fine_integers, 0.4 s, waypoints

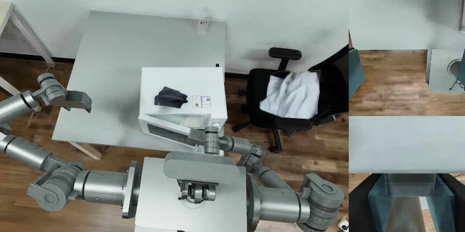R 263 -70 -29, 8 0 -100, -20 -98 -1, 27. L 333 501 117, 8 1 -100, 0 -100 -1, 82. Camera -37 54 1063, 37 2 -93, 10 -100 2
26265,-7023,-2899,-31177,3230,-1179,2749,33257,50104,11652,-31329,-30,-1196,8200

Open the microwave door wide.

24216,-6352,-2923,-31172,3777,-1117,4289,34413,43866,10943,-31310,1643,-872,5984
